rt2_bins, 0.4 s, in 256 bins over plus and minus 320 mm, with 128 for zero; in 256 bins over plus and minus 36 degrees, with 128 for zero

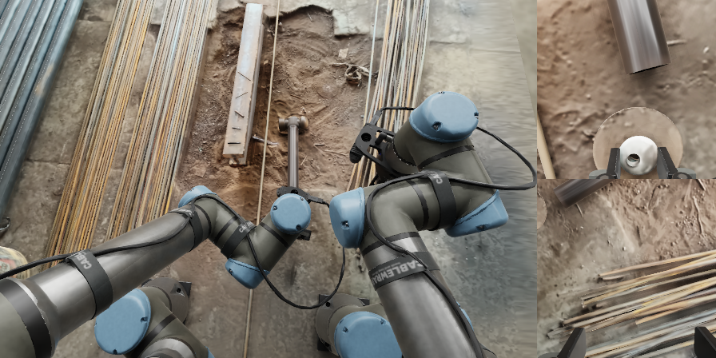R 344 -279 194, 0 -1 -100, 89 -45 0, 87. L 228 -75 23, 0 0 -100, -18 -98 0, 33. Camera 137 -55 848, 29 5 -96, 8 -100 -2

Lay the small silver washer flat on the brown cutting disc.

0 128 128 128 128 128 128 0 128 128 126 128 128 128 255
